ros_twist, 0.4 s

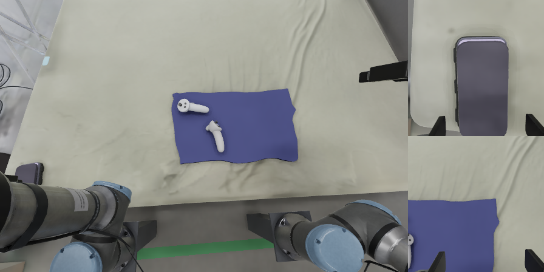R 374 -381 452, 51 2 -86, 3 -100 -1, 87. L 225 691 92, 0 0 -100, 14 -99 0, 87. Camera 137 28 756, 35 -5 -94, -5 -100 4

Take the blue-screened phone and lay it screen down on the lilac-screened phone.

right_twist: {linear: {x: 0.000, y: 0.000, z: 0.000}, angular: {x: 0.00, y: 0.00, z: 0.00}}
right_gripper: {position: 0.088}
left_twist: {linear: {x: -0.001, y: -0.001, z: 0.099}, angular: {x: 0.00, y: 0.00, z: 0.00}}
left_gripper: {position: 0.088}
